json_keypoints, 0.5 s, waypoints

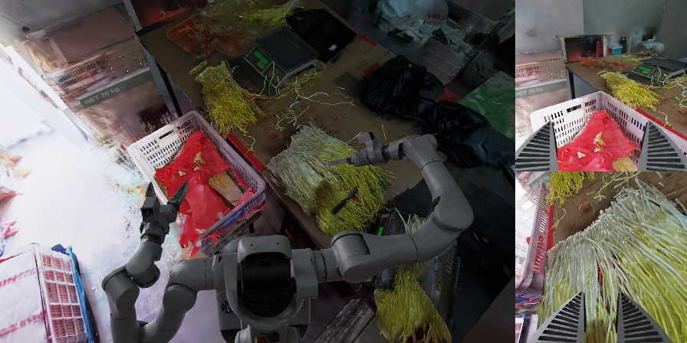R 474 -357 107, 27 60 -76, 37 -79 -49, 43. L 332 326 284, 93 -2 -37, -2 -100 1, 119. Camera -95 23 1179, 46 -2 -89, -6 -100 -1
{"right": {"points": [441.9, -428.1, 198.2, 462.3, -331.8, 122.7, 485.4, -381.5, 91.8]}, "left": {"points": [220.0, 328.9, 327.7, 330.3, 257.1, 284.1, 332.9, 395.8, 283.0]}}

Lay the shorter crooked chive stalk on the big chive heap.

{"right": {"points": [444.3, -429.6, 208.6, 465.1, -332.0, 134.4, 489.2, -383.2, 102.4]}}
